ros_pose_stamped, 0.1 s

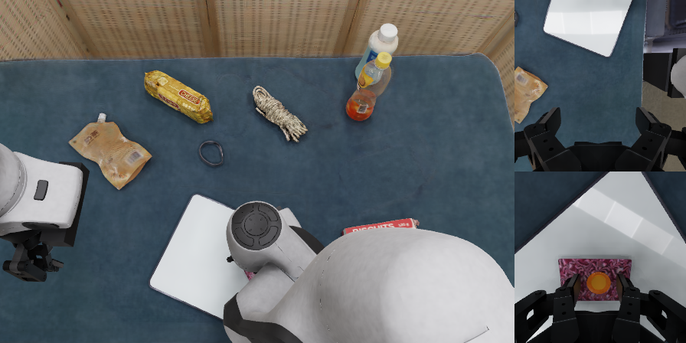R 336 -32 27, 0 0 -100, -87 -50 0, 43. L 327 247 313, -3 2 -100, -100 1 3, 85. Camera 217 -29 872, 36 -1 -93, 2 -100 1
right_pose: {position: {x: 0.3359, y: -0.0316, z: 0.0269}, orientation: {x: -0.866, y: 0.500, z: 0.001, w: 0.001}}
right_gripper: {position: 0.0425}
left_pose: {position: {x: 0.3270, y: 0.2468, z: 0.3129}, orientation: {x: 0.704, y: -0.710, z: -0.019, w: 0.005}}
left_gripper: {position: 0.0849}

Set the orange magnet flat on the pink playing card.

right_pose: {position: {x: 0.3357, y: -0.0315, z: 0.0340}, orientation: {x: -0.866, y: 0.500, z: 0.001, w: 0.001}}
right_gripper: {position: 0.0497}
